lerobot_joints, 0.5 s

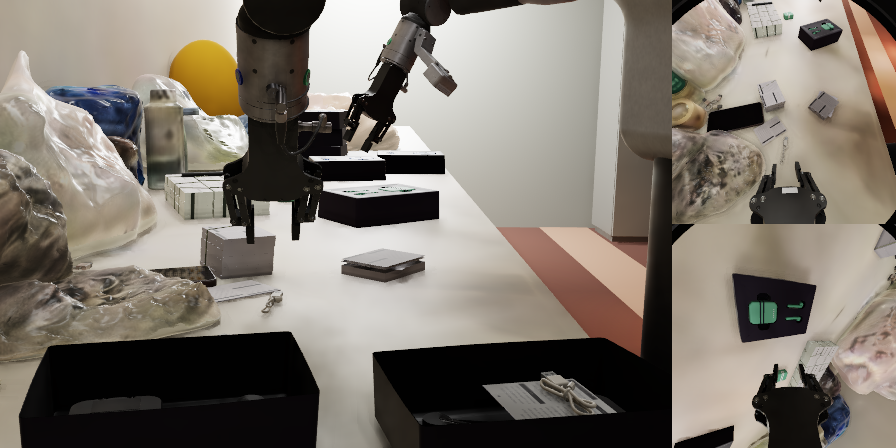R joints -69 58 66 -76 -45 -60 28, 221 -663 126, 47 5 -88, 79 41 45, 37. L joints -70 28 90 -82 -35 32 -47, 428 -41 91, -4 -53 -85, -100 7 0, 35. Camera 497 713 228, -17 -97 -18, -99 17 0
{"right_j1.pos": -69.4, "right_j2.pos": 58.4, "right_j3.pos": 65.7, "right_j4.pos": -76.0, "right_j5.pos": -44.6, "right_j6.pos": -60.4, "right_j7.pos": 27.6, "right_grip.pos": 53, "left_j1.pos": -69.8, "left_j2.pos": 28.0, "left_j3.pos": 89.8, "left_j4.pos": -81.7, "left_j5.pos": -34.8, "left_j6.pos": 32.1, "left_j7.pos": -47.3, "left_grip.pos": 49}

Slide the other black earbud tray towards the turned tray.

{"right_j1.pos": -65.0, "right_j2.pos": 58.2, "right_j3.pos": 55.7, "right_j4.pos": -73.3, "right_j5.pos": -53.0, "right_j6.pos": -55.9, "right_j7.pos": 18.3, "right_grip.pos": 54, "left_j1.pos": -65.7, "left_j2.pos": 21.7, "left_j3.pos": 91.3, "left_j4.pos": -74.5, "left_j5.pos": -33.6, "left_j6.pos": 29.2, "left_j7.pos": -44.1, "left_grip.pos": 50}
